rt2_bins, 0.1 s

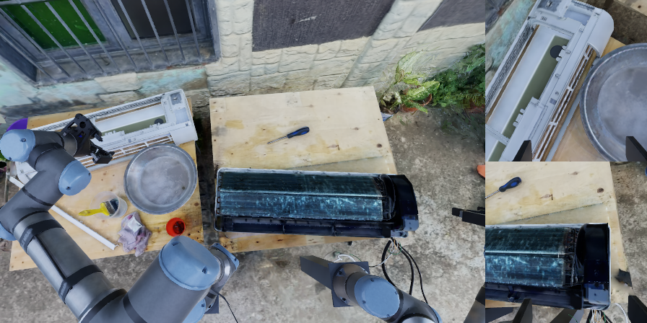R 248 -501 411, 33 21 -92, -1 -97 -23, 87. L 531 586 288, 32 -13 -94, -71 -69 -15, 88. Camera 214 119 1143, 27 -1 -96, -5 -100 0

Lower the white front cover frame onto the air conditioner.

0 128 128 128 128 128 128 1 138 140 113 131 130 114 0
